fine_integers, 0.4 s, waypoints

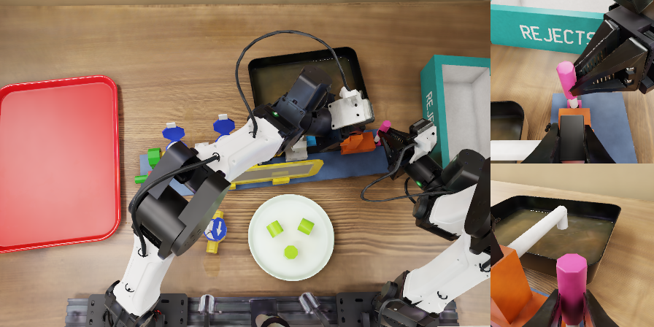R 365 -273 76, 83 52 -22, 52 -85 -5, 15. L 359 -199 119, 10 -86 -50, -99 -12 0, 14. Camera 24 35 906, 31 0 -95, -1 -100 0
36517,-27321,7644,-21229,-5487,-16796,1518,35942,-19935,11863,16918,-15065,9775,1444

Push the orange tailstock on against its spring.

36509,-27312,6798,-21188,-5576,-16804,0,35944,-19952,11863,16909,-15055,9786,0
